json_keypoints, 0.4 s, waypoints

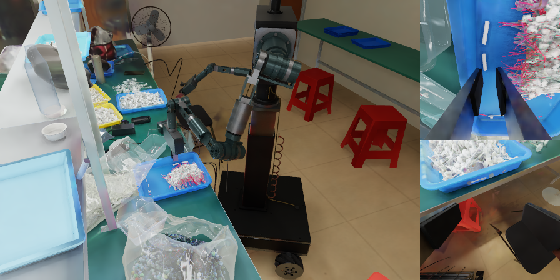R 596 -419 52, 74 -1 -68, -1 -100 0, 80. L 463 277 58, 1 0 -100, -57 82 0, 16. Base. Camera 133 1404 954, 11 -82 -56, -99 -14 0
{"right": {"points": [507.7, -417.4, 133.2, 596.5, -368.6, 51.8, 595.3, -468.6, 51.9]}, "left": {"points": [462.4, 276.5, 178.1, 452.8, 292.0, 58.1, 473.4, 262.1, 58.1]}, "base": [0.0, 0.0, 0.000]}

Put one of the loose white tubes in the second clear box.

{"right": {"points": [507.8, -417.0, 133.0, 596.6, -368.2, 51.6, 595.5, -468.1, 51.7]}, "left": {"points": [461.0, 269.3, 161.4, 450.7, 284.5, 41.4, 471.5, 254.2, 41.4]}, "base": [-0.1, 0.0, 0.001]}
